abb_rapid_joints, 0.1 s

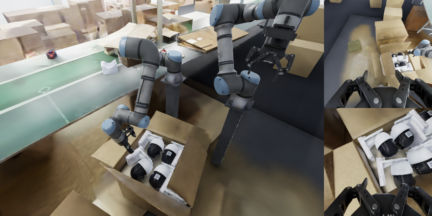R joints -77 -149 -85 -52 98 -149, 623 -229 -209, -30 7 -95, 33 94 -3, 87. L joints -45 -53 -111 -85 71 41, 373 335 417, 47 0 -88, 1 -100 1, 88. Camera 1049 344 756, -61 -43 -66, -57 82 0
T_ROB_R: MoveAbsJ [-77.1,-149.3,-84.6,-52.4,97.8,-148.6], vmax, fine, tool0;
T_ROB_R: g_MoveTo 87.4;
T_ROB_L: MoveAbsJ [-45.2,-53.2,-111.2,-85.1,70.9,40.6], vmax, fine, tool0;
T_ROB_L: g_MoveTo 87.6;

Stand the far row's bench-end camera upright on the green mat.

T_ROB_R: MoveAbsJ [-76.9,-154.4,-81.5,-51.1,98.3,-157.4], vmax, fine, tool0;
